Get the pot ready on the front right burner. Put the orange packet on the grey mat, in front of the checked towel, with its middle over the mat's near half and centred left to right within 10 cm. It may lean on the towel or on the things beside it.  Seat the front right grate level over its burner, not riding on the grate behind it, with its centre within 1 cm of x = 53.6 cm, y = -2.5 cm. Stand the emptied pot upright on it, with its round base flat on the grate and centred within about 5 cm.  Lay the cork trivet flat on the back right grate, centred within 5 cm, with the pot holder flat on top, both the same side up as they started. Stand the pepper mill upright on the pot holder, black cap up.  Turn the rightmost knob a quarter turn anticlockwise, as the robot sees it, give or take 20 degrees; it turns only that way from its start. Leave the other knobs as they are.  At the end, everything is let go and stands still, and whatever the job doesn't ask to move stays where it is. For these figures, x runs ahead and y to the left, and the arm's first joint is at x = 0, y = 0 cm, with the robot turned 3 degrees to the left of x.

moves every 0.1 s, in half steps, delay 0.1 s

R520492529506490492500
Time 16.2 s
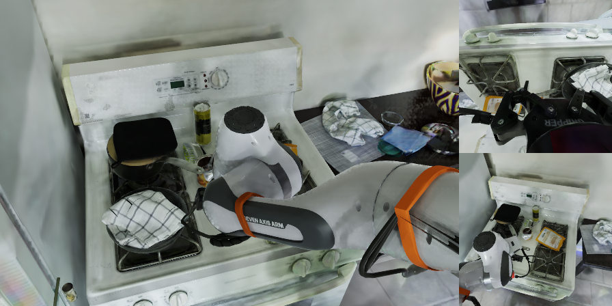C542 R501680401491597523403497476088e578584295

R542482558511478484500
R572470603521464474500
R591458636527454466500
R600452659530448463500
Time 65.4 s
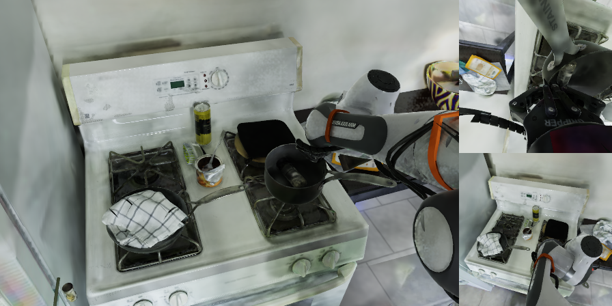C542 R564680449483593533411500454004e582584315

hold
R499520498
R499540498
R499558498
R501568502
R502550506
R500530506
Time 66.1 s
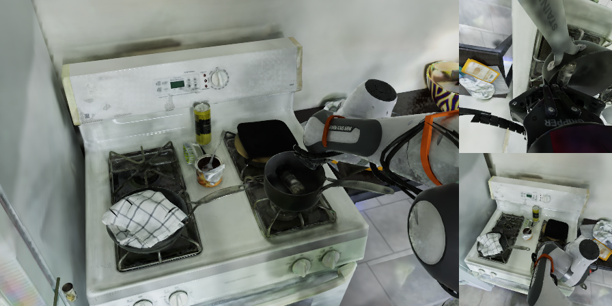C542 R564688448482593532411499454004e581584318

R498510507
R499508504
R499506504504498499531
R499506504504498499531
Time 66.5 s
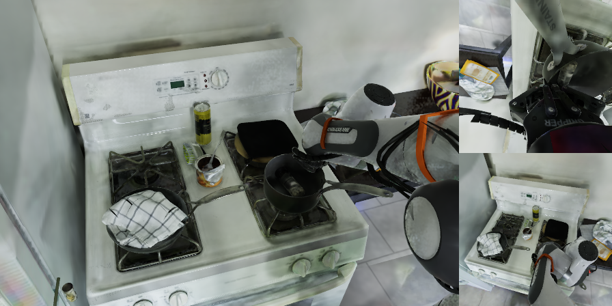C542 R564689448482593532411499454005e581584319

R499508503502500499530
R498512494499498498520
R498514492497498499510
R500514494
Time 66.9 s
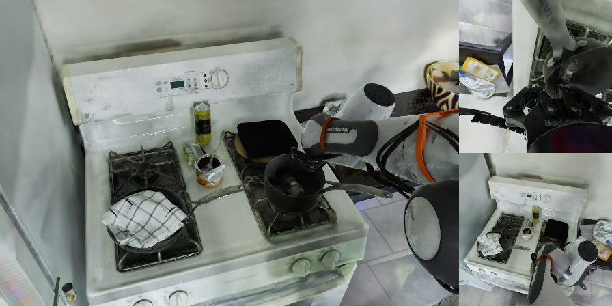C542 R564688449482592534411500454034e581584319

R503514495
R505510496
R504506501
hold
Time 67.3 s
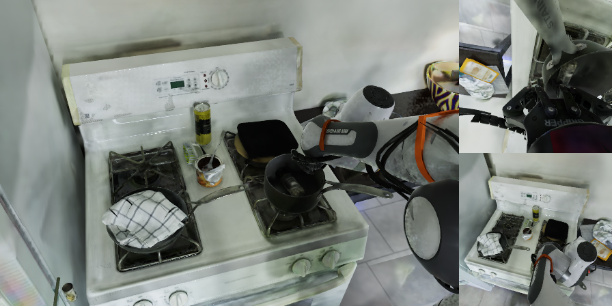C542 R564690448482593533411499454035e581584319

hold
R501466502
R501434502
R498396501
R498368494496502499500
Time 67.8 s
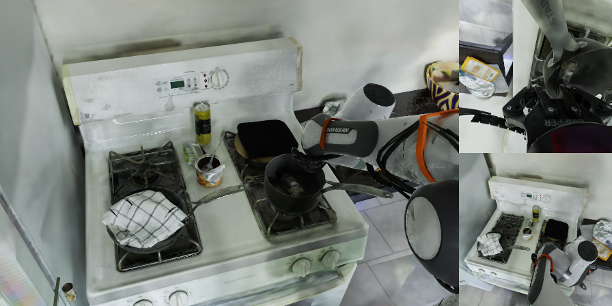C542 R564687449482592534412500453035e581584318

R468386487475506481507
R441416481455508464507
R411462485439510449512
R398500498429512439506
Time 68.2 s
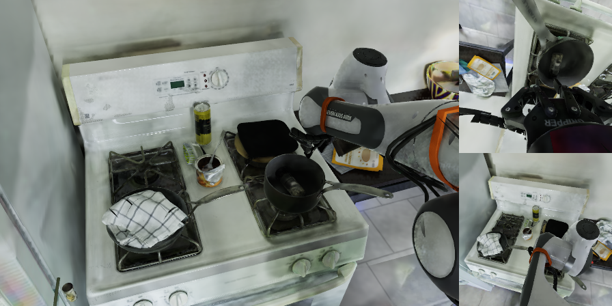C542 R558672446491597522413503452043e580584317

R410522515435514443509
R425530529443514449500
R461522534463512464500
R487506532478512478500
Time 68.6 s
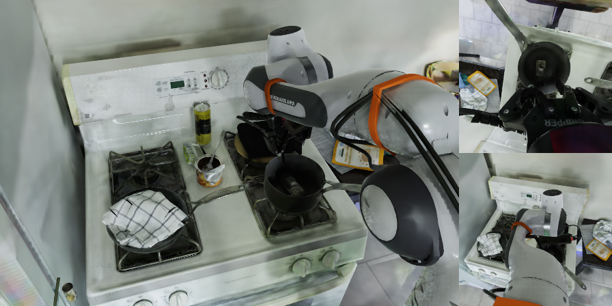C542 R543674443516598492414510451052e571588335

R507490521489510487500
R514476510495510491500
R516472503498508494500
R515476499498508494500
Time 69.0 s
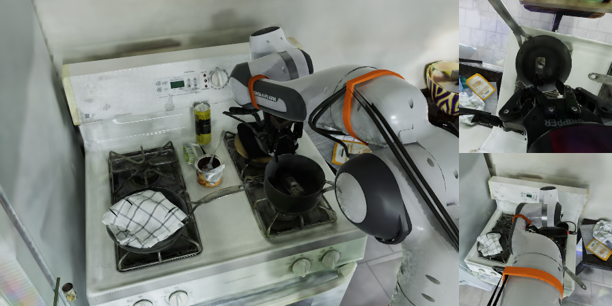C542 R541677446521597486414512451052e566593345

R512484498499506496500
R506494498
hold
R497504499
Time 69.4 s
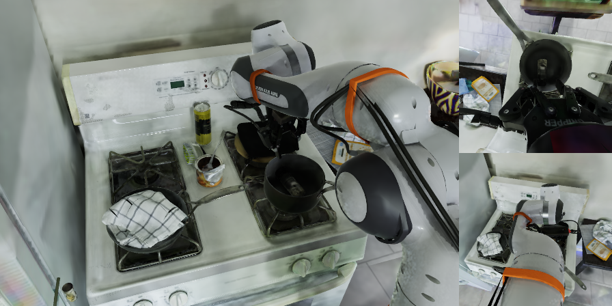C542 R543673446523596485412513454052e567593345

R498506501
hold
hold
hold
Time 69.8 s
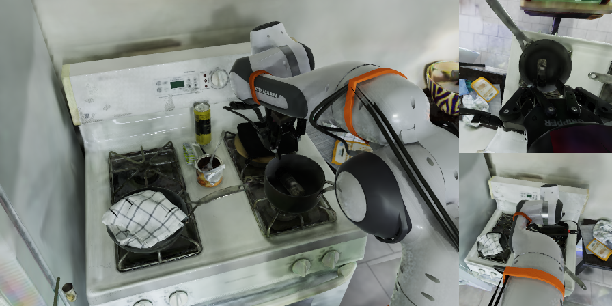C542 R543674446523596484412513454052e567593345

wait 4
R506522494
R513544489499500503500
R518566484
R521582480498500507500
R518582479500500506500
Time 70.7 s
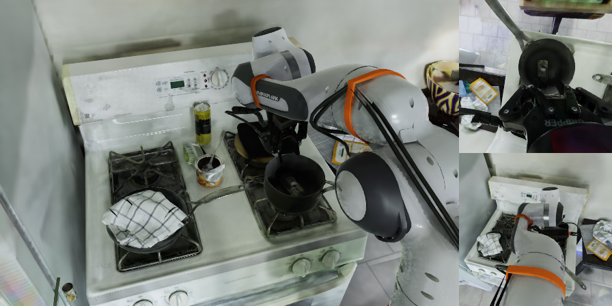C542 R544679445523596483412513454052e567593346

R516576478500498506500
R512566479500498506500
R510560480500498506500
R508556480502498506500
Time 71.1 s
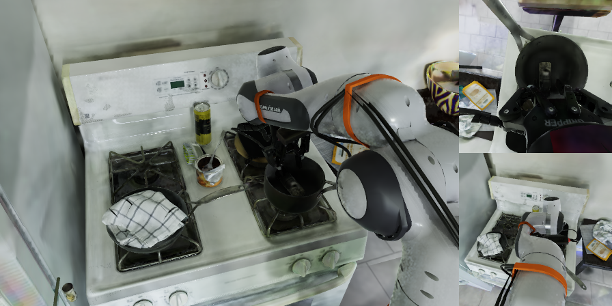C542 R547689444523596482412512454052e568593346

R509556482502498506500
R509556482502498506500
R511556482
R510540484
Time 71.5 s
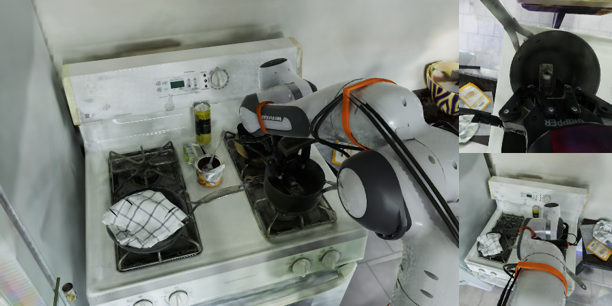C542 R548697442522596482412512454052e568593346

R506526487
R503514491
R502508493
R502506493501500504460
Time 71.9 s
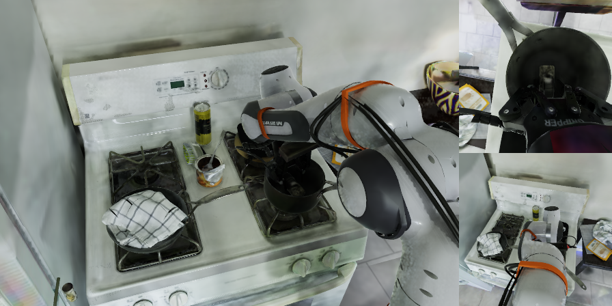C542 R549700442522596482412511454052e568593347

R502506493501500504460
R502504493501500504460
R501502491501500504461
R501502491501498504463
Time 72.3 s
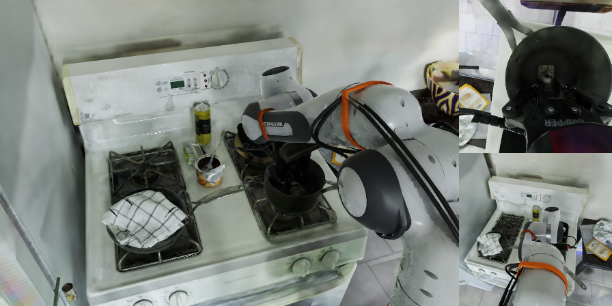C542 R549701442521596483412511454037e568593346

R501502491501498502463
R500502494498500501463
R498500494
hold
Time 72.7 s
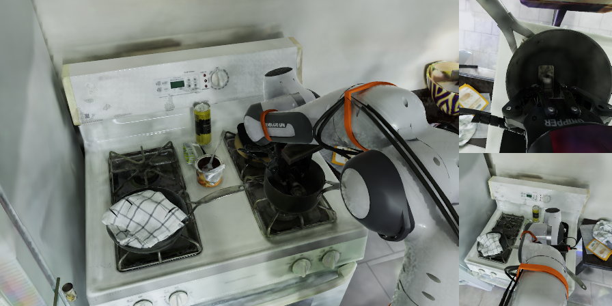C542 R549701441520597483412510454037e569593345

hold
hold
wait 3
R499478492
R501456485
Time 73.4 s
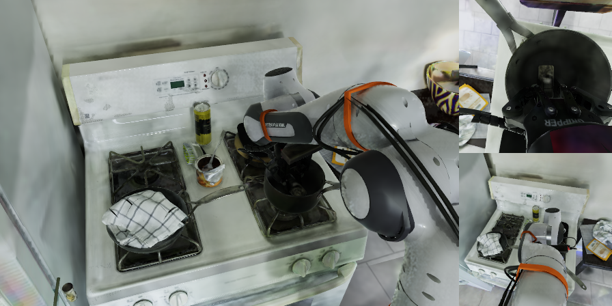C542 R549701440520597483412510454037e569592345

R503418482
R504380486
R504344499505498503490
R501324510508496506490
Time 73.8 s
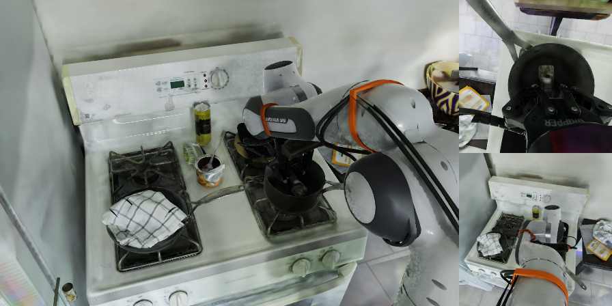C542 R549693437520596481412509454037e569591341

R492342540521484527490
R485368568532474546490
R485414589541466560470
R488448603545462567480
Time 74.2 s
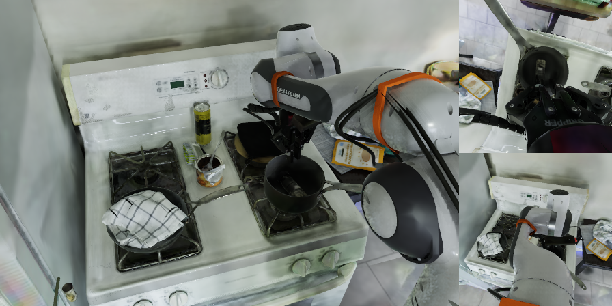C542 R545671442505600492415500447015e573587334

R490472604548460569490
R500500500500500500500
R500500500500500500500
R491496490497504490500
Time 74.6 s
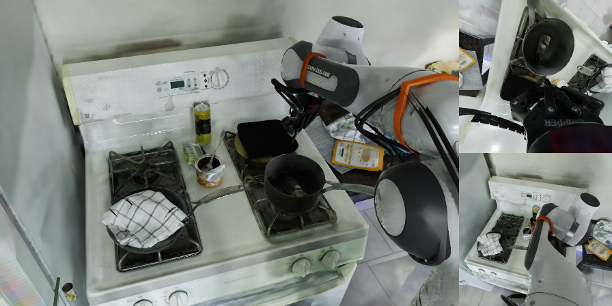C542 R543667452477597505426486434000e576586331

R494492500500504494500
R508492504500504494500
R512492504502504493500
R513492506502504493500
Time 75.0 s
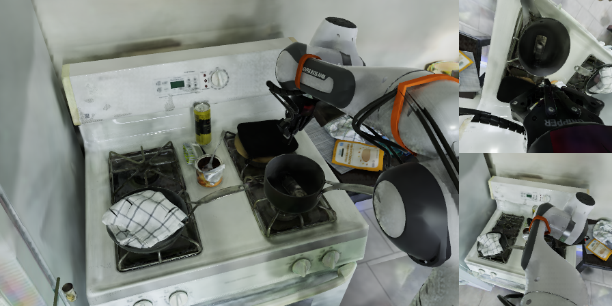C542 R541667451478597503426485434000e575586331

R513498500496506489500e496502508
R510514486484510476500e488508527
R509530470470516459500e476518550
R512540467463522445500e464528571
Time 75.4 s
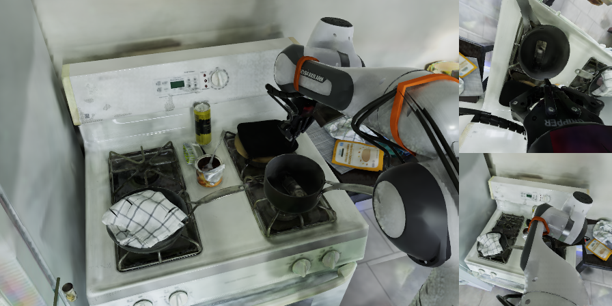C542 R543668448485599499423488437000e575587332

R513540477465526440500e456534584
R513530494475522449500e460534576
R508518512486516469500e471528560
R506506519492510484500
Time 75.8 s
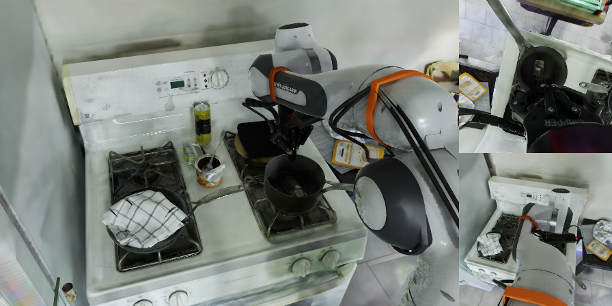C542 R545674440511598483415500447000e571589338

R507496521498506492500
R506492517
R503492516
R502494514
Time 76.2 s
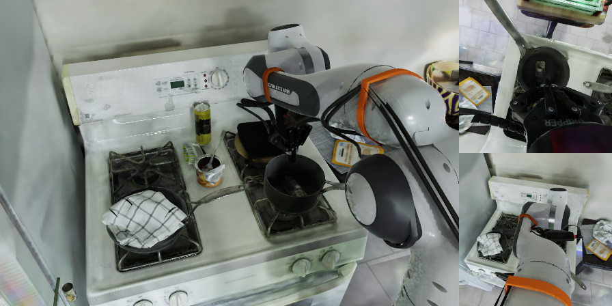C542 R546675441514597480414502449000e569591341

R502498512
R501502510
R500504506
hold
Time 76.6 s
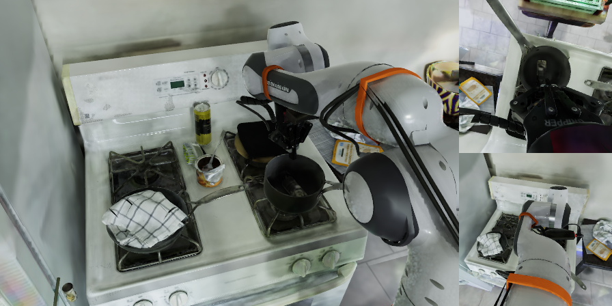C542 R546674443515597480414503450000e569591343

hold
hold
R501498497
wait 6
R504520492500500500540
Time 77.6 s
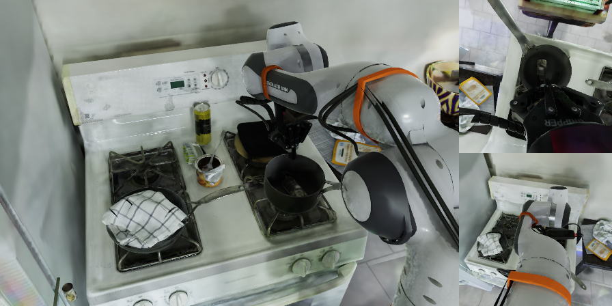C542 R546674443515597480413503450000e568592343

R508544487500502500540
R511566482500502500540
R511580482503502501539
R511580484504502501530
